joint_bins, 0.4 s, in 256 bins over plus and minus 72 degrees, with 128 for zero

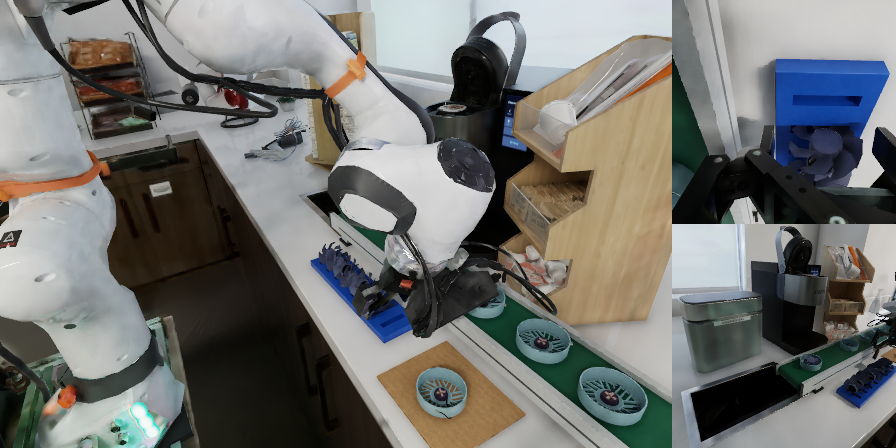R joints -15 5 -15 -139 32 126 -142, 403 -134 32, 2 48 -88, -100 4 0, 71. Camera 95 -566 488, 41 77 -48, 85 -52 -10

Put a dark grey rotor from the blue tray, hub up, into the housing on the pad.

128 128 128 128 128 128 128 49
